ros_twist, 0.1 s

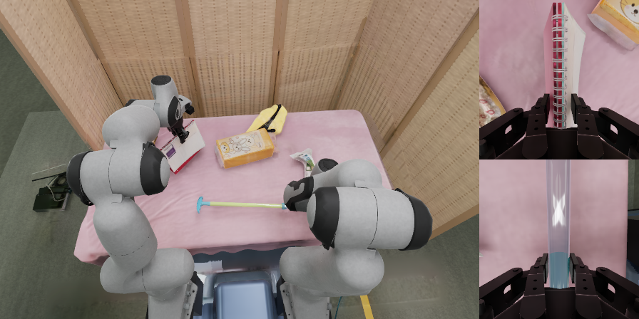R 310 -294 67, 0 0 -100, -100 4 0, 25. L 582 261 184, -1 0 -100, -60 -80 0, 27. Camera -168 -22 1184, 54 2 -84, 1 -100 -1

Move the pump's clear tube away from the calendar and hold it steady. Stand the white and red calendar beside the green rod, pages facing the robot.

right_twist: {linear: {x: 0.001, y: 0.005, z: -0.094}, angular: {x: 0.00, y: 0.00, z: 0.00}}
right_gripper: {position: 0.000}
left_twist: {linear: {x: -0.273, y: -0.012, z: 0.003}, angular: {x: 0.00, y: -0.01, z: -0.90}}
left_gripper: {position: 0.000}
